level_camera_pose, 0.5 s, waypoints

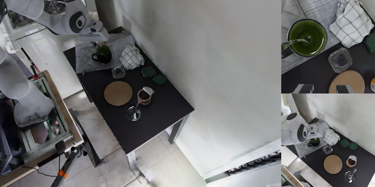R -261 864 838, 27 96 -12, 91 -29 -28, 24. Camera 1097, 0 87 50, 100 0 0
R435716460527596488591471472024

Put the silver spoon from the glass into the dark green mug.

R455717435514594470555467423026
